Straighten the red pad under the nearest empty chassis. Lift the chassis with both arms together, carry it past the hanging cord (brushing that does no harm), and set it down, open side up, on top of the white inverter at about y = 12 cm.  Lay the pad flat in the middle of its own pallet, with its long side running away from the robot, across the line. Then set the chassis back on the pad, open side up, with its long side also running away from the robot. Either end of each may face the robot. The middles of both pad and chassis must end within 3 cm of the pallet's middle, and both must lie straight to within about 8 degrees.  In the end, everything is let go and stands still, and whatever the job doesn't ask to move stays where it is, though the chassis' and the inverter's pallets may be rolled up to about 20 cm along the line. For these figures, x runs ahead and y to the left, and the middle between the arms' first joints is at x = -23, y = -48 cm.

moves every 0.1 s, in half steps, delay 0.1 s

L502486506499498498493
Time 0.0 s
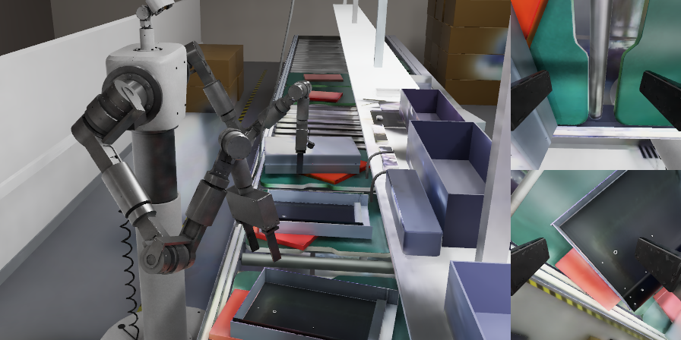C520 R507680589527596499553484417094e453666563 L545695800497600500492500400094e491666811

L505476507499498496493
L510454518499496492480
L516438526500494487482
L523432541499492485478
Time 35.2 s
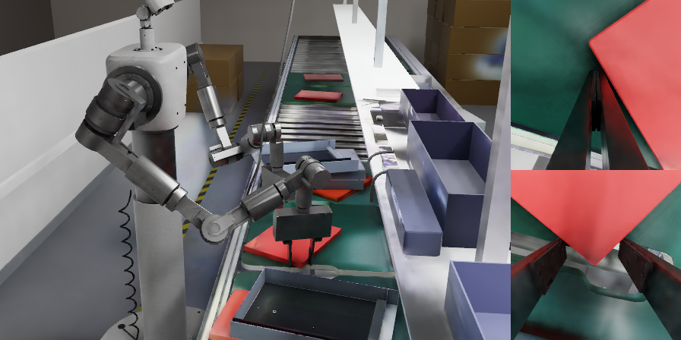C520 R533713636498600510599500517056e473664593 L522713715505600496543495410000e484669777

R498500505500508500500e495508515 L524500507e523486511
R496500508500508500500e491510516 L524498508503502497500
R493500509500512500500 L526498508502504495500
R493500509500512500500 L529500509503504497500
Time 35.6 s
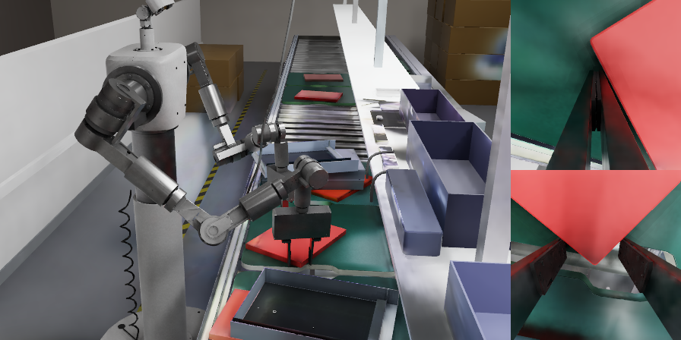C520 R533713638499600510600500510056e472665595 L527713717507600498541495409000e488667779

R493500509500512500500 L529500509503504497500
R494500508500510500500 L524498507
R493502509500510500500 L524500507503502497500
R491500512500512500500 L525500506503502497500
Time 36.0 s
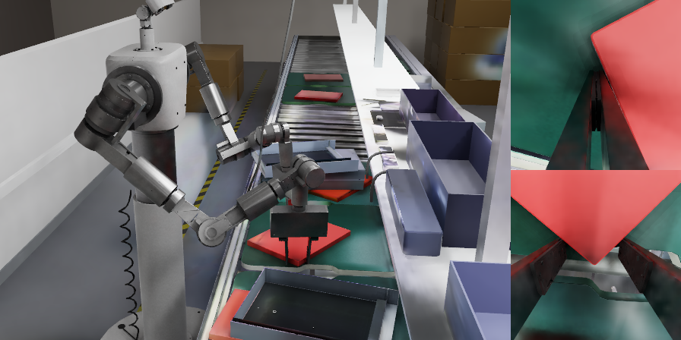C520 R531713639500600510600500501056e471666597 L533713718509600500539496408000e491665780

R490500514500514500500 L528498507502504495500
R492500513500514500500 L529500509502504495500
R493500509500510500500 L524500507
R491500512502510499500 L524500507501502497500
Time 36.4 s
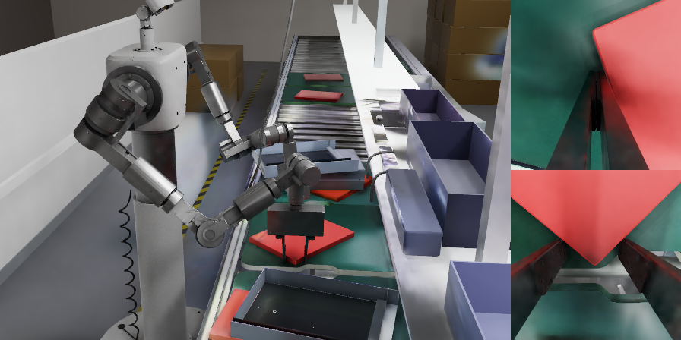C520 R530713642501600510600500491056e469668600 L538713720512599501536497407000e494663781

R490500514502512499500 L527500505503504497500
R491500516500514500500 L530500506503504497500
R491500516500514500500 L529498505502504495500
R490500514500512500500 L525498506
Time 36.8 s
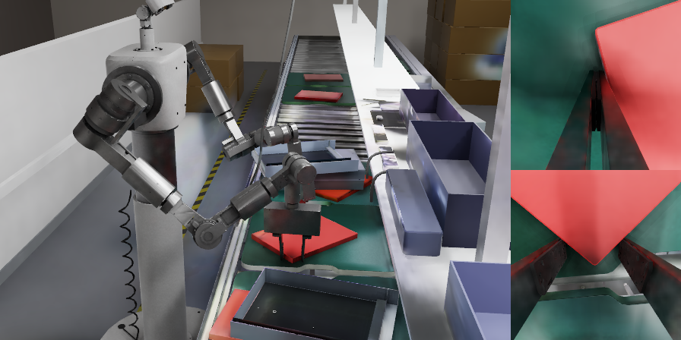C520 R528713645502599510598499482056e467670602 L544713721515599503534498406000e496661782

R491502516500512500500 L525500506503504497500
R491500518500514500500 L529500505503504497500
R490500520501514502500 L531498504502504495500
R490500520500514500500 L529498503502504495500e503496497
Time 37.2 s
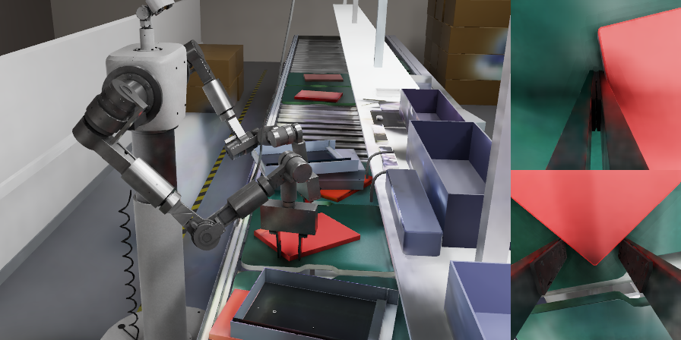C520 R526713648503599510596500472056e466671606 L549713722518598504531499405000e498658782

R493500517500512500500 L522500503e501498496
R491500518500512500500 L524500502501502497500
R490500520500516500500 L528498501501504496500
R490500525500516500500 L529498503502504495500
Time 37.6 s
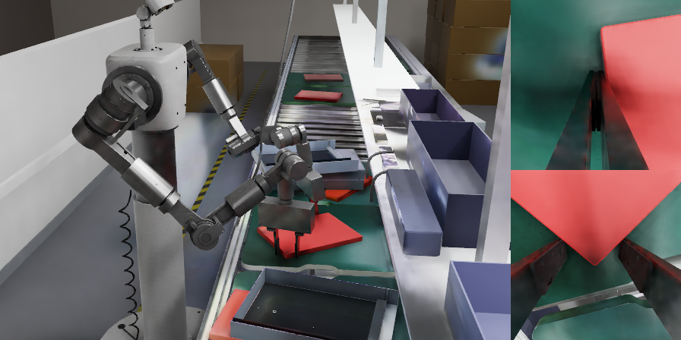C520 R524713652504600509592499462056e464672609 L555713722520598505529499404000e500657782

R490500525500514500500 L529500503502504495500
R492500520500512500500 L524500502501504496500
R493500522500514500500 L524500502501504497500
R492500526500516500500 L529500503503504497500
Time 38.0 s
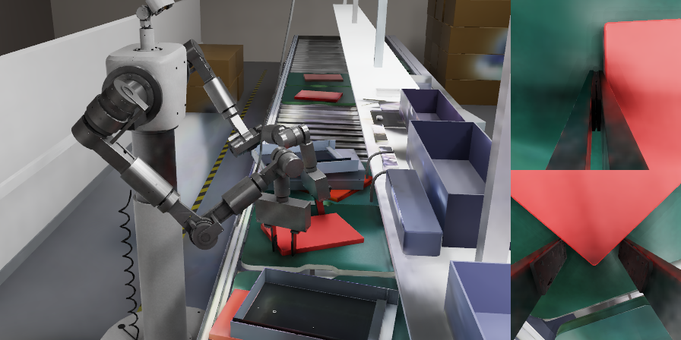C520 R522713656505600508588499452056e462673614 L560713723523597506526499403000e501655782

R491500529500516500500 L528498501502504495500
R491500529500516500500 L528498501501506496500e501498496
R493500524502514499500 L524500502501504496500
R495500523502512499500 L522500501501502496500
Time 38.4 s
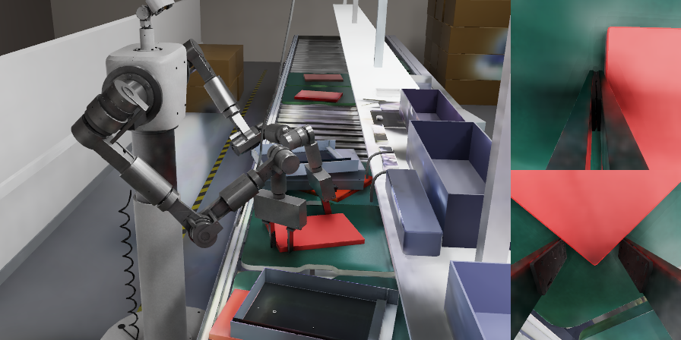C520 R521713662506600508581499441056e460673620 L566712724527596506522500403000e503653782

R494500525500514500500 L523498498501504496500
R494500530500516500500 L525498500501504496500
R494500530500516500500 L525500500502504495500
R494500525500512500500e503496509 L522500501
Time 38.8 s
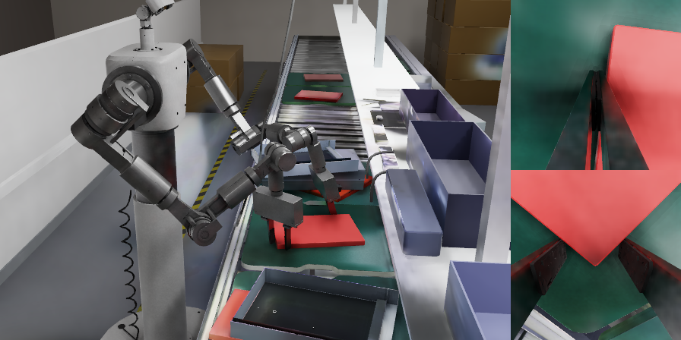C520 R520713667507599507574499432056e459673625 L571713723530595506520500402000e504652781

R496500525500512500500e506496506 L519498500501504497500
R497500527500514500500 L521498499501506496500
R498500518500510500500 L516500498
R498500518500506500500 L513500500
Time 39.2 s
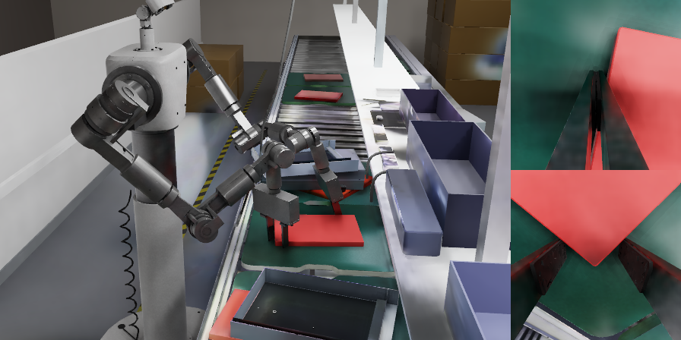C520 R518713672508599506567500425056e459673628 L575712723533594506517500401000e505651781

R500500517500508500500 L513500500501502497500
R497486510e511494496 L509486501
R496474499e519492487 L503474503
R509462495505494496500 L499462509500500500514
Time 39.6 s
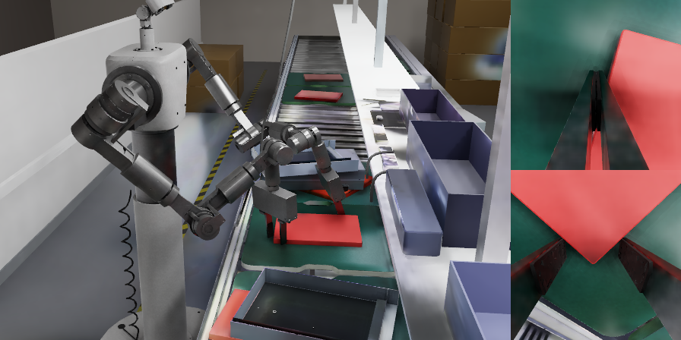C520 R518712675508599506564500423056e460672629 L577711723534594506516500401000e506650781

R518454498508488493500 L493454515500500500506
R535454502513480489500 L489454523e501504515
R546456505517474488500 L486456526e499506515
R553458505519474487500e531486455 L485458524500500500508
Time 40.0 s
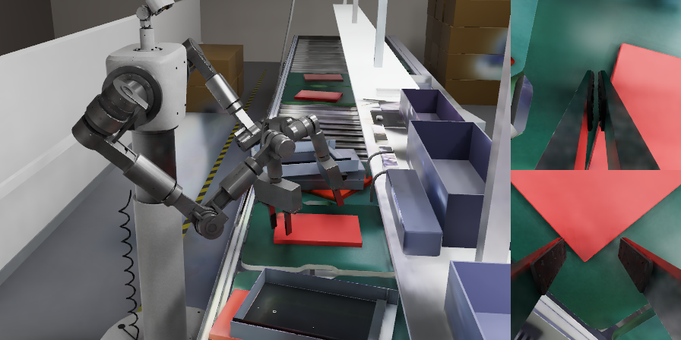C520 R522703675512598515572502431056e464670625 L576701726534594505516500401003e507649784

R553456505520474484500e530486453 L485458524500500500508
R552456503518472485496 L484458527500500500508
R550458503518472485500 L483458525500500500505
R548456509519472487500 L484456527500500500507
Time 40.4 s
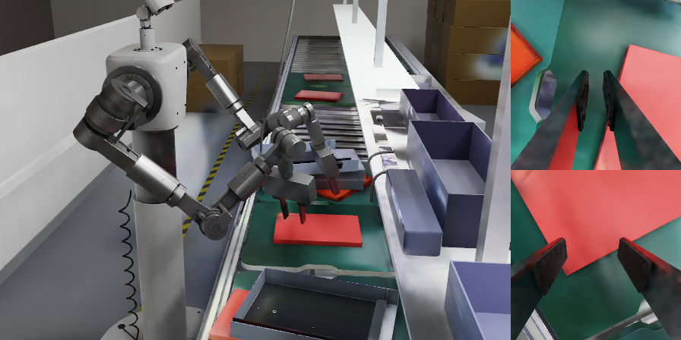C520 R533694677517593532585502448054e470667617 L572692732534594505516500401015e508649788

R545456512519474489500 L485454531501500502505
R530454530522474490500 L485448541499498504508
R515454543521472495500 L486440550498496505507
R510452552522470496500 L485438554499496504509
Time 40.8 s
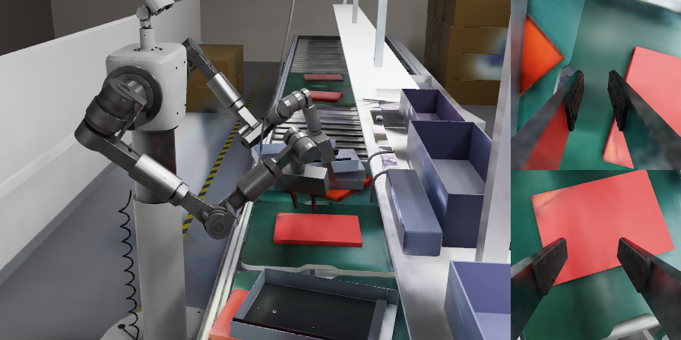C520 R541685681516586549594501467053e474664614 L568682739532595505517500401026e510647791

R509450554522470496500 L486436556499498504507
R507452555522472496500 L486436556498498507508
R507450555522472496500 L488436555498496507507
R509450554522472496500 L487436553499496504509
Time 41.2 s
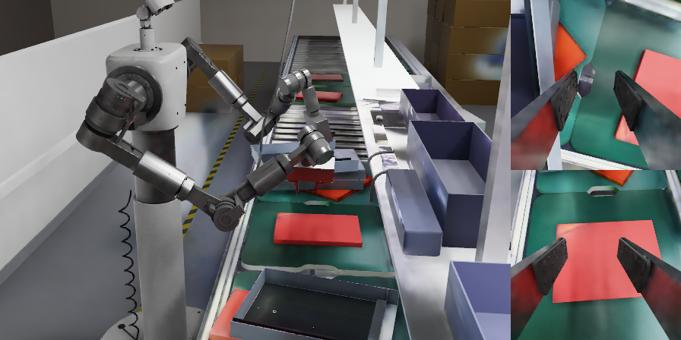C520 R542675692505576564599502489053e479658617 L565668751528596505519500402038e513643796

R509450554522472496500 L485438554499498504507
R505458545518476498500 L488450545499498504506
R504466535515482499500 L491460535
R502482518508490499500 L495478517e511482519
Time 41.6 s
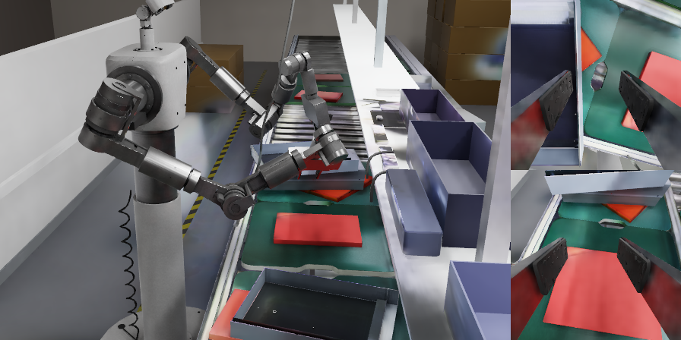C520 R543666702494566575600500508053e485651620 L562657761525597505521500402049e516638799

R501494504 L499494504e507488514
hold
hold
hold
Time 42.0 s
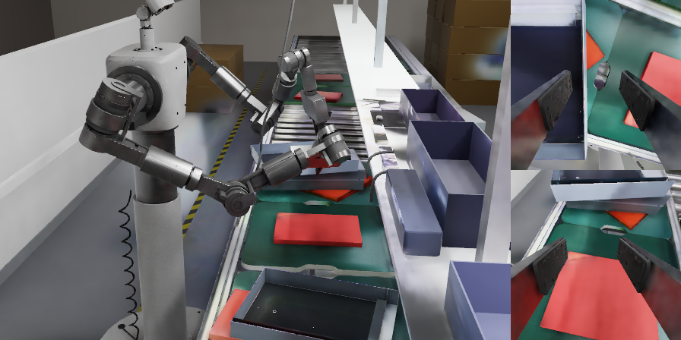C520 R543664704492565576599500511053e486649621 L562655762524597505521500402050e517636802

L503506509498500501500e498504507
L511518530494502502500e487522524
L518536564492502501500e474542545
L522550598489500498500e458560568
L523558630490498495500e445568583
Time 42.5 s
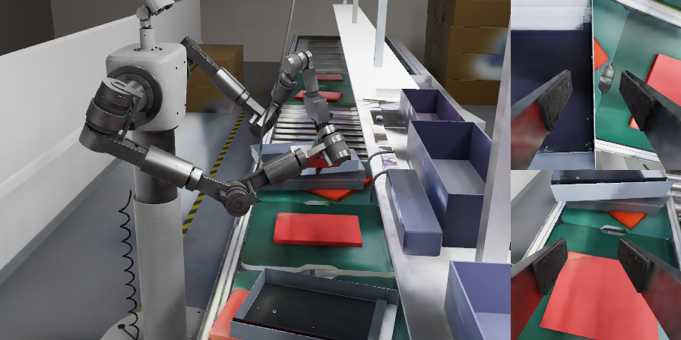C520 R543664704492565576599500511053e486649621 L565660772524597500519495402050e513642809

L519558657495498491500e435568591
L512552678502496487500e425564593
L501542688507494485500e419556590
L492530686511496483500e421546583
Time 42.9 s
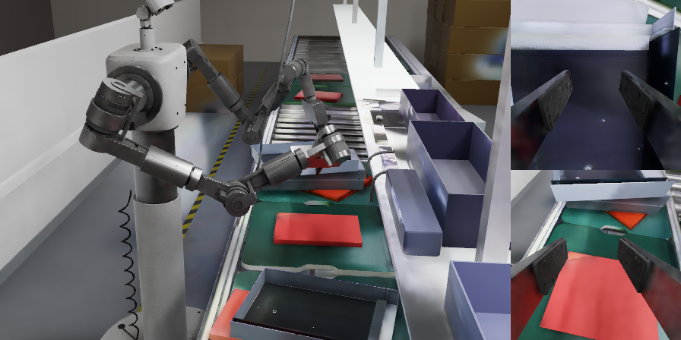C520 R543664704492565576599500511053e486649621 L569670805532595498519492402050e500655826

L484516665514496486500e429534570
L482506629516496490500e447522553
L488502579511498494500e466512531
L494502532e485506512
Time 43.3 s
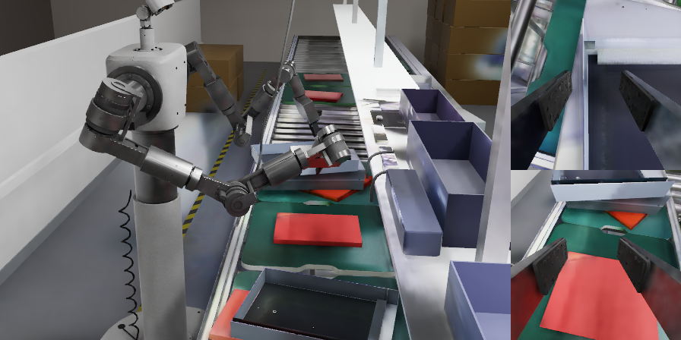C520 R543664704492565576599500511053e486649621 L566673836541591508520499402050e488661839

L498500505
hold
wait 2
R498500513e499500504
R490496548501498497500e500498513
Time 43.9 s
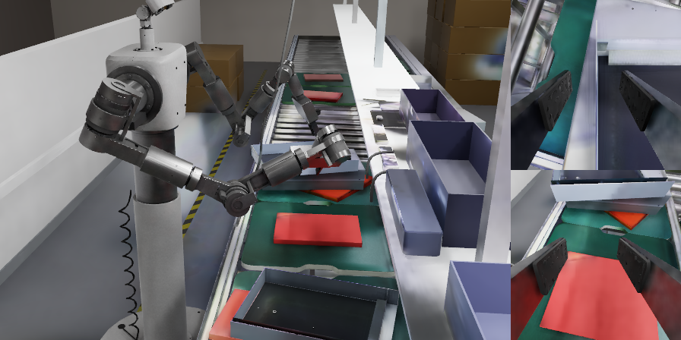C520 R544664704492564576599500511053e486649622 L566673838541591509521500402050e486662840

R475494592504494494500e500496523
R459494629506492494500e499494532
R442496654509492497500e500492540
R425500667510490499500e499490545
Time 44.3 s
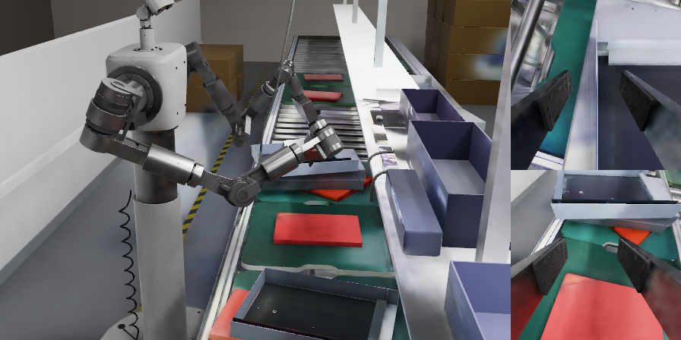C520 R537663725491562578599496515053e486648627 L566673838541591509521500402050e486662840

R410506666509490501500e499488545
R402512656508492504500e498488543
R404520636508494504500e497490539
R412526612506498504500e497490533
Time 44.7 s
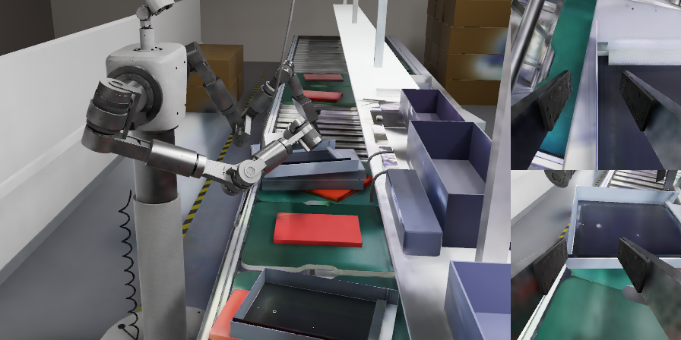C520 R519665759486556582598496520053e486646636 L566673838541591509521500402050e486662840

R424528586503500508500e497490529
R445524560e499490522
R468514535e500492513
R488504513e500498506
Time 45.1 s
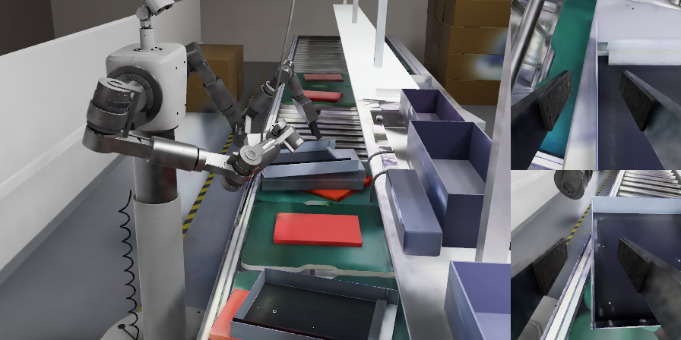C520 R505670775483554583598499521053e485644641 L566673838541591509521500402050e486662840

hold
hold
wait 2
R501508502 L503508501
R501514502 L503514501
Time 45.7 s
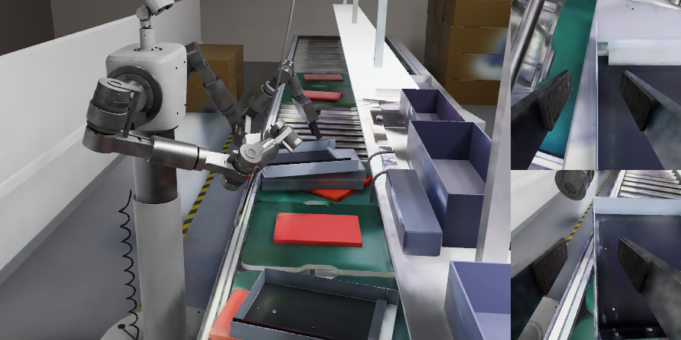C520 R505670776483554583598499520053e485644642 L566673838541591509521500402050e486662840

R501520504501500502493e474526516 L503522501500502500496
R501526504501502502493e465532521 L504526501
R497520503 L503520501e490514484
R499520503500500500491 L500520500500500500491e491516482
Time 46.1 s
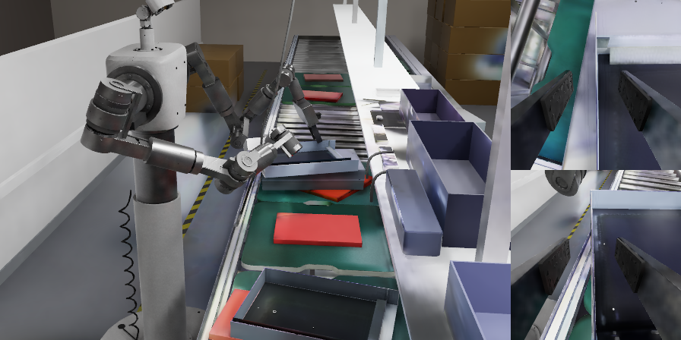C520 R505675777484553583598500519048e481648644 L566677838542591509520501402047e484664840

R501522502500500500491 L501524497497500499491
R501516502e479516512 L500518500
R500516500500500500488e478516514 L500516500500500500488
R498518501500500500488 L500518500500500500488
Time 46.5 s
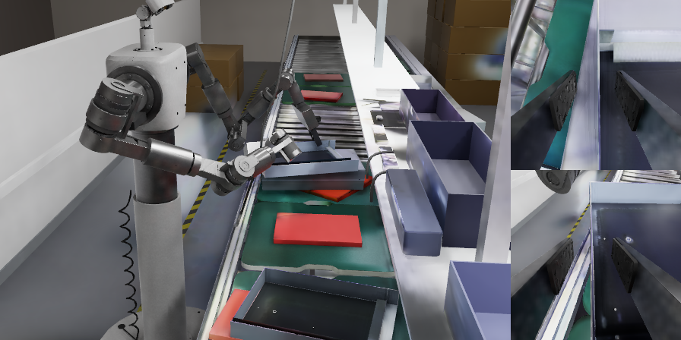C520 R506678777484554583598500519037e478650646 L566681838542590508520500402036e481666838

R498516501500500500495 L500516500500500500495
R500512500500500500493 L500514500500500500493e498510482
R500512500500500500493 L500512500500500500493e497510480
R500508500500500500474 L499508498500500500475
